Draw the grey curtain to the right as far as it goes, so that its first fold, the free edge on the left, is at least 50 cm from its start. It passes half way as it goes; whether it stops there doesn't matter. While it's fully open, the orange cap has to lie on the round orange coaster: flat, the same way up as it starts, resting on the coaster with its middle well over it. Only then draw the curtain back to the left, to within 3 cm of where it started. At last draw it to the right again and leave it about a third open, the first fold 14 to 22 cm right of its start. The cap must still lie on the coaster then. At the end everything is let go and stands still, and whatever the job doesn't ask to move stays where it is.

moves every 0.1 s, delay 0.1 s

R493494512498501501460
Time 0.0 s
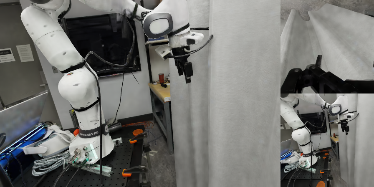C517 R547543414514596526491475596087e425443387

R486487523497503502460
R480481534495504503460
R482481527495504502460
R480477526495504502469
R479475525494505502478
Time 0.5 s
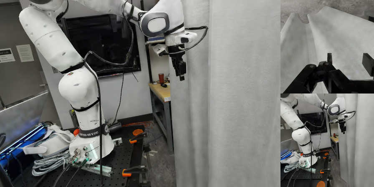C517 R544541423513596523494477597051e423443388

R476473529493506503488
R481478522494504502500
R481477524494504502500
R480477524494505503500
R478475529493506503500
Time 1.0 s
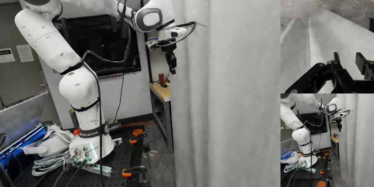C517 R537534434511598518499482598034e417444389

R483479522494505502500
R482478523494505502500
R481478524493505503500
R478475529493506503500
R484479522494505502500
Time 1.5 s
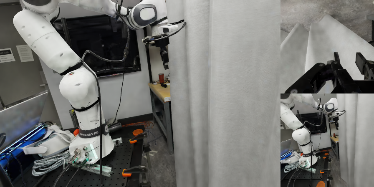C517 R530528445508599512505487599034e415444391

R484478524494505502500
R484478525493506502500
R483475531493507502500
R488480525494505502500
R492481528494506501500
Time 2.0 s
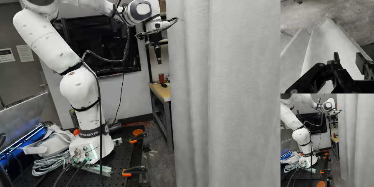C517 R523522456507600507511492599034e414444392

R496481531494508501500
R497479538493510500500
R499484530495508501500
R504483532495510499500
R510483533495512498500
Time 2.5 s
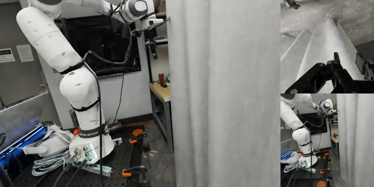C517 R520515469509600501520497598034e419444396

R513481538495514497500
R511484530496510498500
R515484531496511497500
R519483532496513495500
R521482535495514494500
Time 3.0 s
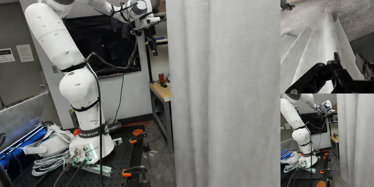C517 R523511480514599497531499595034e427443399

R524480538494515490500
R527477538493515487500
R529477528492512484500
R529478519492509482500
R528480509491506481500
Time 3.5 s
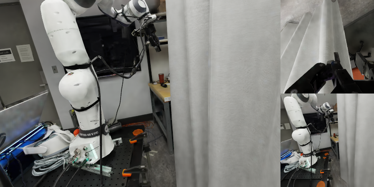C517 R532505492533593483545500589034e441444404

R525480503489505480500
R523480500489504479500
R521480500488503479500
R521481499488503479500
R521481498488503479500
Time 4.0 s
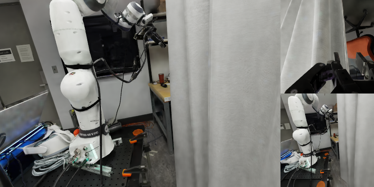C517 R540499492554579471548500588034e446445406

R515487500492502485500
R509492501496502492500
R505494500499502497500
R503494499
R502493499
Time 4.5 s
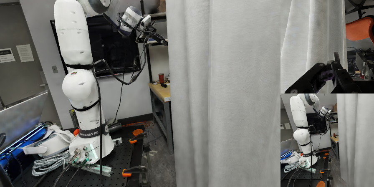C517 R544497491564568464549500587034e449446408

R502494499
R501496500
R500498502
hold
hold
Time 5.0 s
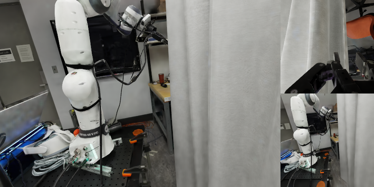C517 R545495491564567463550500587034e450446408

hold
hold
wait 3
R513505494
R526510489
R534514486
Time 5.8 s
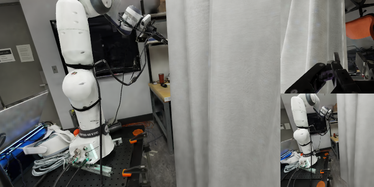C517 R546495491564567462550500586034e451447408

R541515485
R544514485
R535509489
R524505493500497500500
R514501498500496500465
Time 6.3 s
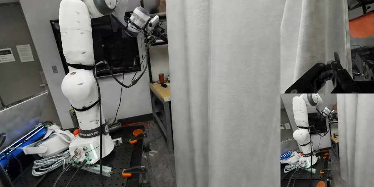C517 R558500485563567461553500585034e455448408

R508498501500496500465
R506498501500496500467
R505498500500496500477
R506498492500496501485
R507498484500496501485
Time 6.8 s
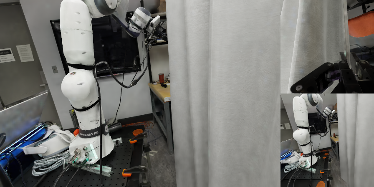C517 R559500485563567461553500585014e456448408

R509498470500496501486
R511498455500496500490
R513498441
R514498431
R515498427
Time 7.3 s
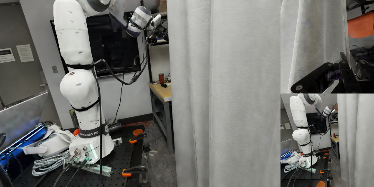C517 R560500477564568463551499586013e448445405

R515498427
R515498427
R514498428
R514498429
R514498429
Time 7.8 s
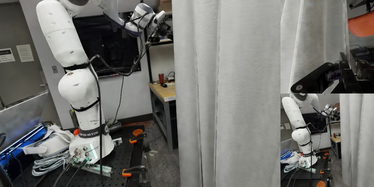C517 R563500458564567463551500586013e435443400

R514498429
R514498430
R513498431
R513498431
R513498432
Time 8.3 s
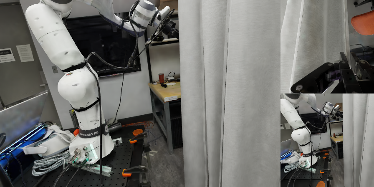C517 R566500439564567462551501586013e426443397

R513498433
R513498433
R513498434
R512498435
R512498435
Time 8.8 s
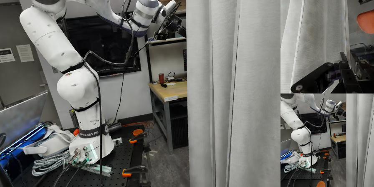C517 R568500422564567462551501586013e420443394

R512498436
R512498437
R512498438
R511498439
R511498440
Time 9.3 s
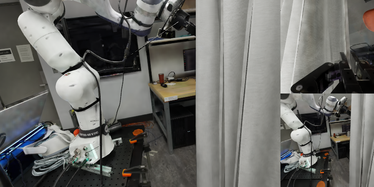C517 R571500400563567462551500586013e417444392

R511498441
R511498441
R511498442
R511498442
R510498442
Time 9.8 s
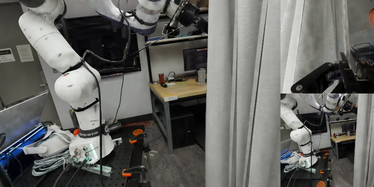C517 R574500383563568462551500586013e417444391

R510498442
R510498443
R510498446
R508499457
R507499462
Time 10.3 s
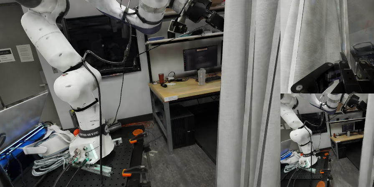C517 R576500364564567463550501586013e419443388

R507499466
R506499468
R506499469
R506499472
R505499475
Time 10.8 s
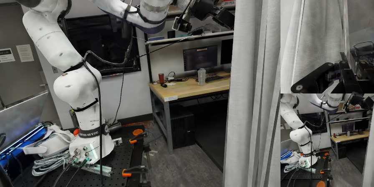C517 R577500356564567462550501587013e421443387

R505499477
R505499478
R504499479
R504499479
R504499482
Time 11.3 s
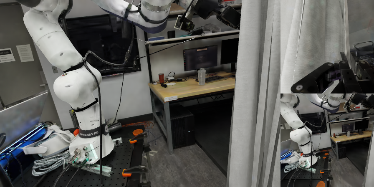C517 R578500352564567462550501587013e422443386

R504499484
R503499486
R503499488
R503499488
R503499488
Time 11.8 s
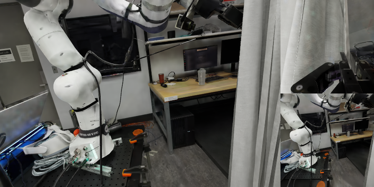C517 R578500351564567463550501587013e422443386

R503499489
R502499493
R502499495
R502499495
R501499498500501499522
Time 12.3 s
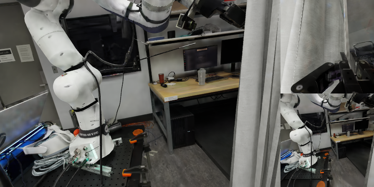C517 R578500349564567463549500587013e423443386

R499499500500501499522
R496499501500501499522
R494499506500500499514
R482499515500499499505
R468499521
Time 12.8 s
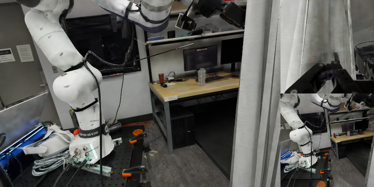C517 R578500348564567462551500586035e422443387

R454499525
R454498523
R450505527501497503500
R449514530502495507500
R450521535503493510500
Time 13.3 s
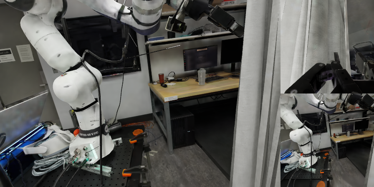C517 R568501353563569464548501588035e413445387

R454528538504491513500
R457532539504489515500
R463531535504490514500
R465532535504489514500
R466533535505488515500
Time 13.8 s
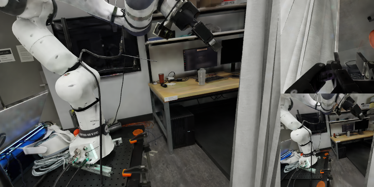C517 R559511364554579473538506592035e407447384

R467531533505489514500
R467531534505489514500
R466532535505488515500
R467530532504489514500
R467531533504489514500
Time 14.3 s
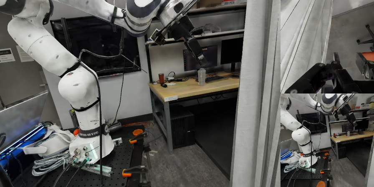C517 R552523374542589483524507597035e407447380

R467532534504489515500
R468531532504489514500
R468533533504489515500
R468534532504489515500
R467535533504489515500
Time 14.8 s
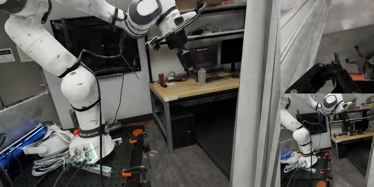C517 R544533383530595490511507599035e409447377

R466536533503488514500
R464536533503488514500
R463536533502488514500
R469527525502491511500
R468526525501492510540
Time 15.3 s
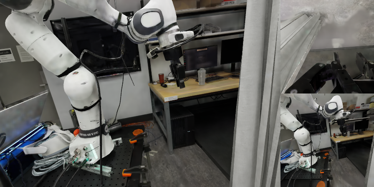C517 R535547394514599496495505600035e414445376

R466527525501491510540
R462531528501490511540
R467525523501492509540
R466526524500492509532
R464527524500491509523
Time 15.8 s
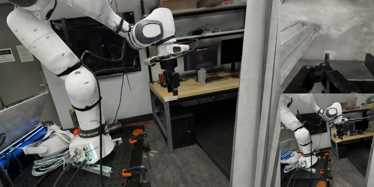C517 R528555401505600497485504599068e418444376

R461530527500490509514
R466524523500492507505
R466524523499492506500
R465526524499492506500
R462529527499491506500
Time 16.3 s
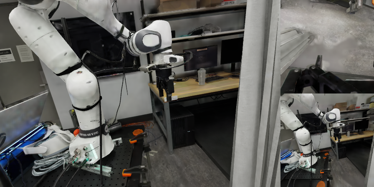C517 R519565408495600496475503597087e422444377

R468524523500493504500
R468526523500492504500
R467527523499492504500
R463530525499491504500
R468525521499493503500
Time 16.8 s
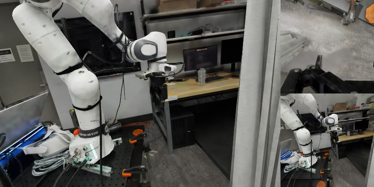C517 R509575416489599493464503593087e427443380

R467526521499492503500
R466527521499492504500
R462530524499491504500
R468524519499493504500
R467525519499492504500
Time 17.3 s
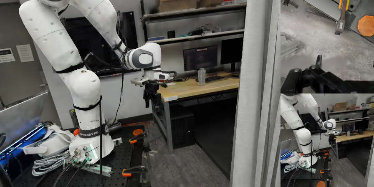C517 R501584423485598490455502589087e432442383

R467526520499492504500
R465528521498491504500
R468524518498493503500
R470522516498494503500
R473519513499495503500
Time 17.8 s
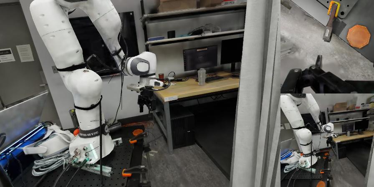C517 R491594430481597486446501584087e440442391

R476516512499495502500
R479513510499496502500
R481510509500496501500
R483508508500497501500
R485506508
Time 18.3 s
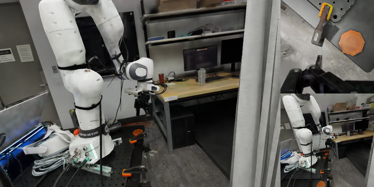C517 R486599433479596484441500581087e444443396

R486505507500498501500
R486505507
R486504507500498501500
R488503506
R490501505
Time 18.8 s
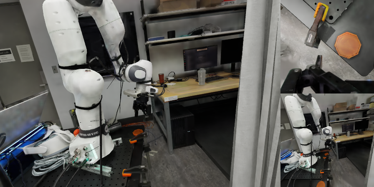C517 R484602435478596484440500580087e446444399

R492499503
R493498503
R493497503
R493497502
R494497501
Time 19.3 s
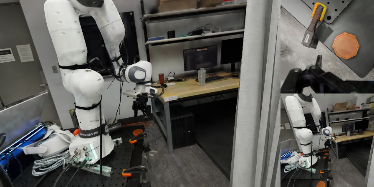C517 R483602436478596483439500579087e447444400

R496497499
R497497498
R498497497
R498497497
R499498498
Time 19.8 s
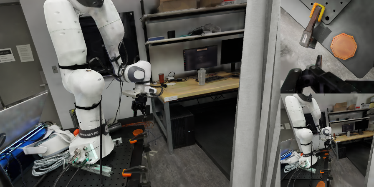C517 R482602436478596483439499579087e446444399

R499498498
hold
hold
hold
hold
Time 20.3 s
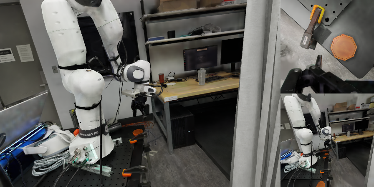C517 R482601436478596484439500579087e445444399

hold
R499508499499492500500
R497515497499485500500
R496522496499478500500
R495527495499474500500
R495531495499472501500
R495532495500472501500
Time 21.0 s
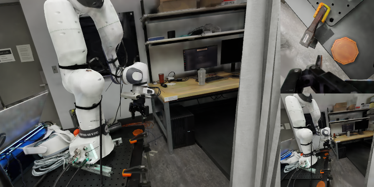C517 R480605435482596480427501568087e447444401

R496532497500476501500
R497531498500481501500
R498529499500485501500
R500524500500488502500
R501521500500492501500
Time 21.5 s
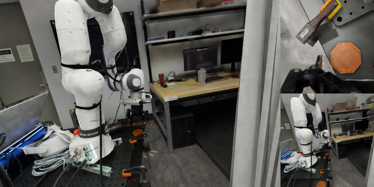C517 R477614433487596476413501550087e453447408

R503518501500494501500
R504518502500495501500
R505518502500496501500
R505518502499497500500
R506518502499497500500
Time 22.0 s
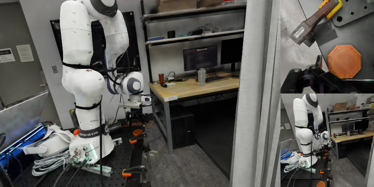C517 R476617433487596476412500547087e457449411

R506515502
R506513502
R506510502
R506509502
R506508502
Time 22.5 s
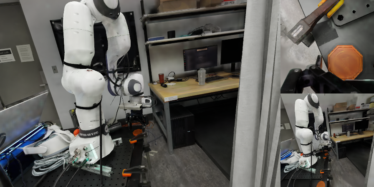C517 R476619433487596476412500547087e459451414

R506508502
R505508501
R503506501
R502504500
hold
